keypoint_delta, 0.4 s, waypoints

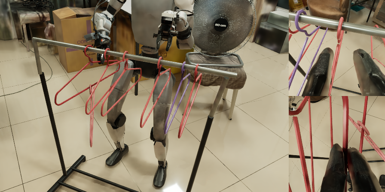R -162 482 979, 1 67 -74, -81 44 38, 6. L 89 379 911, -17 40 -90, -99 -5 16, 26. Camera 1317, 3 55 83, 100 -5 0

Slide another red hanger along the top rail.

R500500500495503502504497498 L500500500495500501504500500
